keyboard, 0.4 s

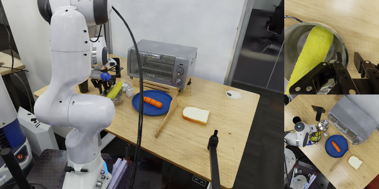R -232 692 1052, -1 100 0, -96 -1 29, 29. Camera 736, 0 56 83, 100 0 0

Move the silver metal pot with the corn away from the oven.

> x1
